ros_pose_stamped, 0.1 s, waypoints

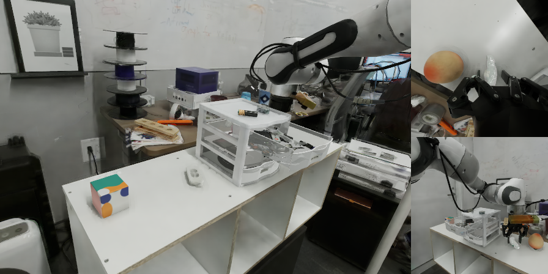R 745 -212 22, -2 0 -100, -66 76 1, 64. Camera 278 504 365, 70 -59 -40, -61 -79 9
pose: {position: {x: 0.7452, y: -0.2116, z: 0.0221}, orientation: {x: 0.350, y: -0.937, z: -0.003, w: 0.009}}
gripper: {position: 0.0641}

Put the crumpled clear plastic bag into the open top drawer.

pose: {position: {x: 0.7479, y: -0.2122, z: 0.0227}, orientation: {x: 0.351, y: -0.936, z: 0.002, w: 0.003}}
gripper: {position: 0.0642}
